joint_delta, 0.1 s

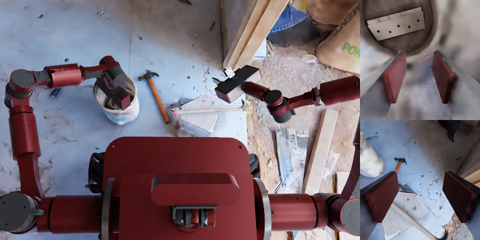R joints 7 71 -40 -113 -160 -42 -81, 503 -169 362, 56 43 -71, 62 -79 1, 53. L joints 7 74 30 -78 -104 65 -10, 448 261 149, -25 0 -97, -70 -69 18, 30. Camera 21 61 1479, 26 -6 -96, -1 -100 6

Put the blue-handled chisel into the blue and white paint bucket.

R502505499502507501499501 L487495496486497508494500
